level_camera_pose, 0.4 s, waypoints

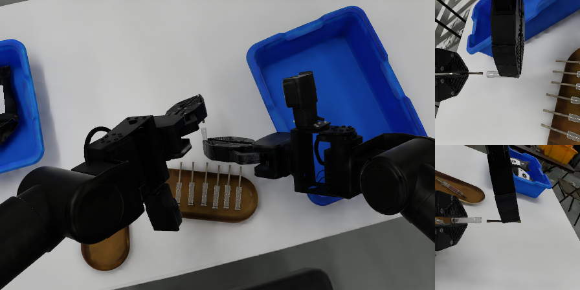R -10 914 173, -77 60 20, 63 67 39, 8. L -34 882 238, 37 73 57, -90 43 4, 3. Camera 1021, 0 98 19, 100 0 0
R498728293423560520563567539008 L492720310537573557410543504003

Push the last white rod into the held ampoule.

R498728293423560520563567539000 L491720309537573557410543504000
